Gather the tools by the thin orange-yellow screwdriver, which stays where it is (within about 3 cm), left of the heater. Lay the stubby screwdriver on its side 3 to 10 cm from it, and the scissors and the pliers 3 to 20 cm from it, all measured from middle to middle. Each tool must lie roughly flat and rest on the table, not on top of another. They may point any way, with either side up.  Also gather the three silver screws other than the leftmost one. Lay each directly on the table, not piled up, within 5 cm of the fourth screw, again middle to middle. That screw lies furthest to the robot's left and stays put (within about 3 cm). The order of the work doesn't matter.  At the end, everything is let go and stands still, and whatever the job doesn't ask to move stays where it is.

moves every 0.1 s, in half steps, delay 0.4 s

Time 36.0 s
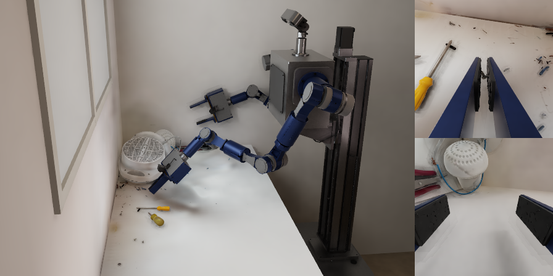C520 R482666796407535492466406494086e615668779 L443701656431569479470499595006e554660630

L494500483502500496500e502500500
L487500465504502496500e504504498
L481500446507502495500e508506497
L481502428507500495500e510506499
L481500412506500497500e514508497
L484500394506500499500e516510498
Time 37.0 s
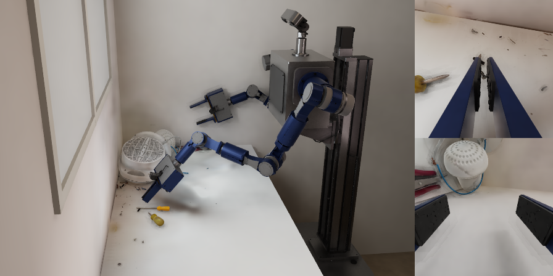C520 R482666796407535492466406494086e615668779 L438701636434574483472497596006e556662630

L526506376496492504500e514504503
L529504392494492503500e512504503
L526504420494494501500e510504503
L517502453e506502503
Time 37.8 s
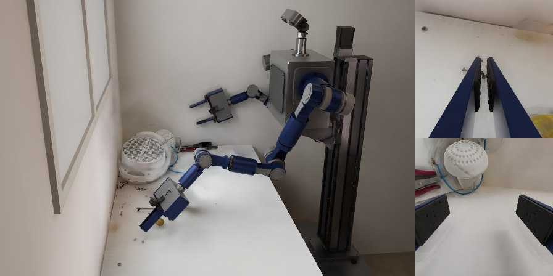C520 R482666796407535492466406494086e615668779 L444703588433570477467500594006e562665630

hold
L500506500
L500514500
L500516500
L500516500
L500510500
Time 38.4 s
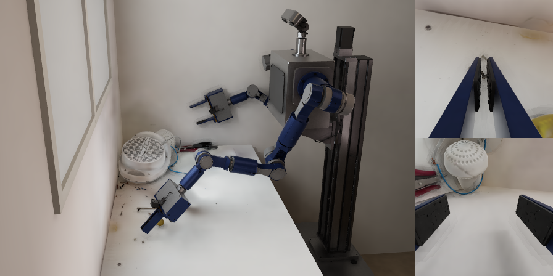C520 R482666796407535492466406494086e615668779 L444703586433570476466499594006e562665630

L500508500
L500510500
L500510498
L500508500
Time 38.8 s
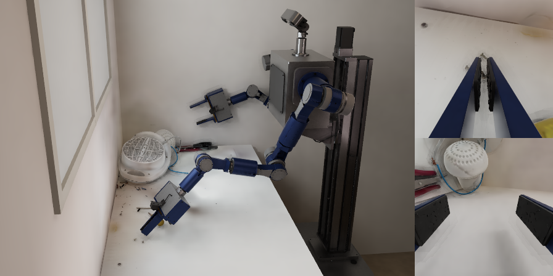C520 R482666796407535492466406494086e615668779 L444705587432570477467499594006e563665630

L500508500
L500504500500500502521
L502502500500500502521
L502502500500500500508
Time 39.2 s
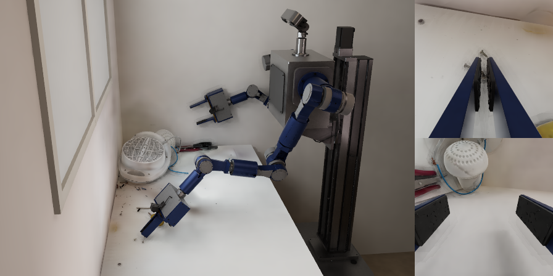C520 R482666796407535492466406494086e615668779 L444707587432570477467499594006e563665630

hold
hold
hold
L500482500
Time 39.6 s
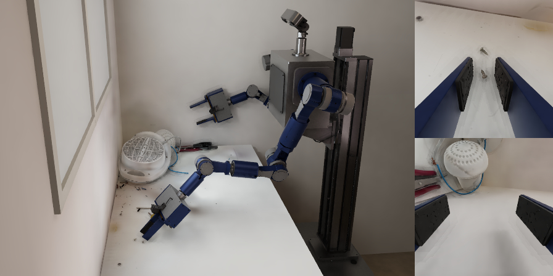C520 R482666796407535492466406494086e615668779 L444708587432569477467499594026e564666630

L500462500
L498472500
L500492500
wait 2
L500484502500516500500
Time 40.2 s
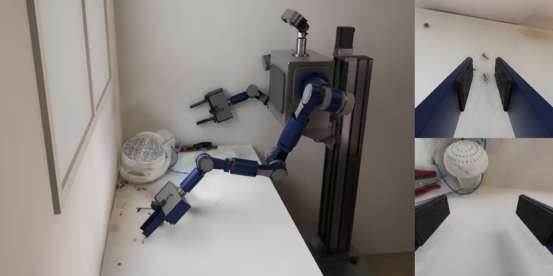C520 R482666796407535492466406494086e615668779 L444704586432569476466499594026e563665630

L498468502500532500500
L500478498500520500500
L500496498
hold
hold
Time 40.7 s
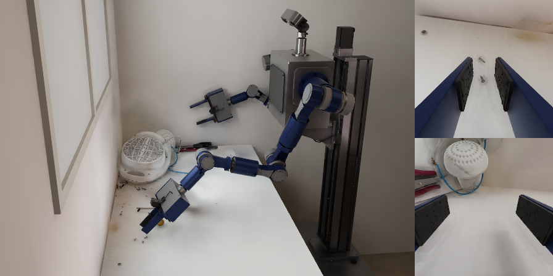C520 R482666796407535492466406494086e615668779 L444701587430569482475499597026e563666628

hold
hold
L493500509500504500500e496498498
L475502534500514500500e487494493
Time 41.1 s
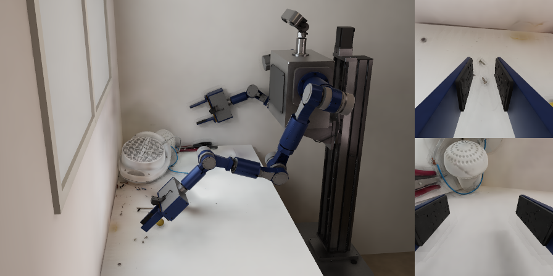C520 R482666796407535492466406494086e615668779 L444700587429569486480500598026e563666624

L452504564500526500500e474486483
L433504590502538500500e460478476
L427502603502546500500e451470469
L431502610500548502500e447464465
L439504605500546502500e447460463
L451504592500544500500e443452462
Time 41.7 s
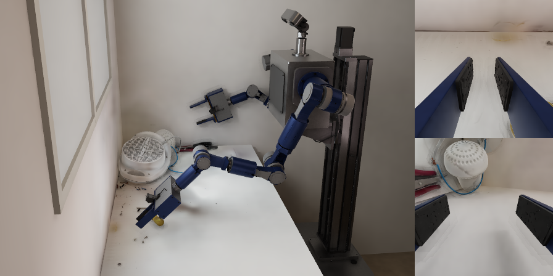C520 R482666796407535492466406494086e615668779 L437701597429570497495499600026e559664621

L461502572500540500500e445448462
L469502549500532500500e451446463
L477502528502526500500e457448464
L483498510502520500500e465450468
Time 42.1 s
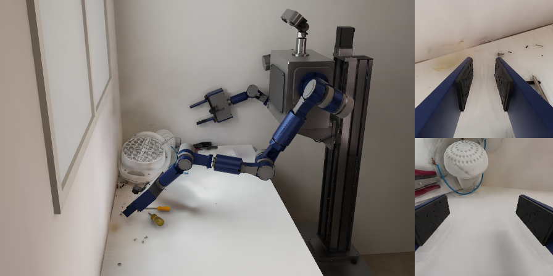C520 R482666796407535492466406494086e615668779 L424703620432570522530499596026e548657614

L486496497500512500500e472458475
L489496493500506502500e482470482
L493496493e489482489
L498498496e494490495
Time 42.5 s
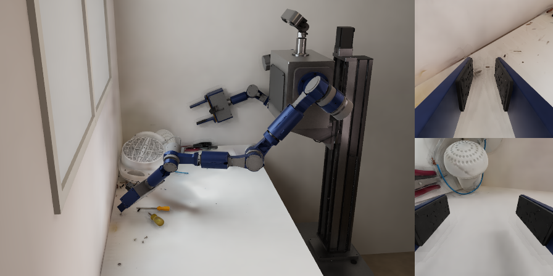C520 R482666796407535492466406494086e615668779 L419704630439570538551499586026e538646607

hold
hold
hold
hold
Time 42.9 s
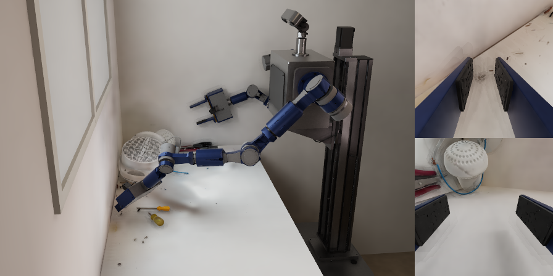C520 R482666796407535492466406494086e615668779 L417703629440569540555499584026e535641603

L498504500
L498510500
L500508500
L500506500
L498508502
L498510502
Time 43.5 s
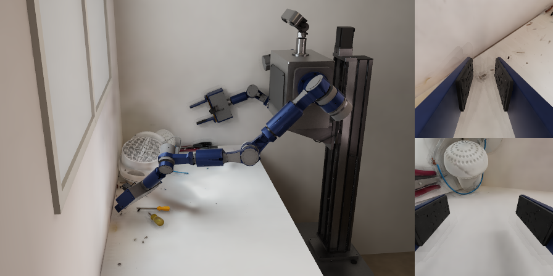C520 R482666796407535492466406494086e615668779 L417704628440569540555499584026e535640603

L500508500
L500508500
L498508500
L498506500
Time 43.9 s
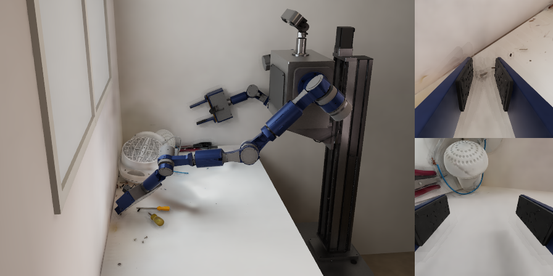C520 R482666796407535492466406494086e615668779 L417706628440569540555499584026e534639604

L500506502
L500506502
L500506500
hold
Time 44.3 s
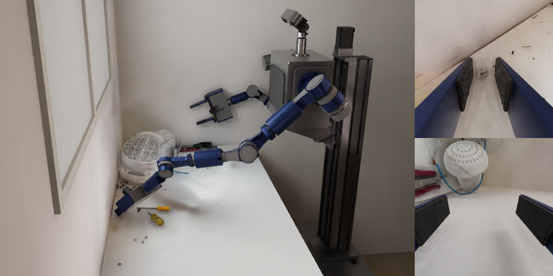C520 R482666796407535492466406494086e615668779 L416708628440569540555499584026e533638604

hold
hold
hold
L500496502
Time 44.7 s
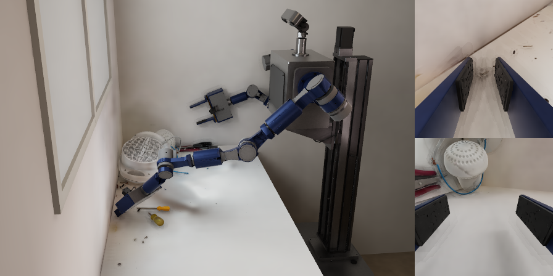C520 R482666796407535492466406494086e615668779 L416709628440569540555500584026e533637604

L500492502
L498496502
L496504502e488478503
L498506502e488480503
L500504502
L500502500500502500494
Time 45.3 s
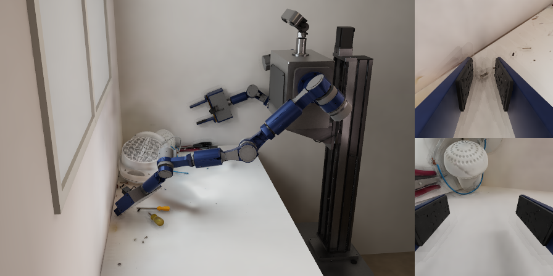C520 R482666796407535492466406494086e615668779 L416708628439569540555500584026e533637604

L500500500500502500494e494490499
L500498500500500500488
L500500500500500500489
L500502500500500500491
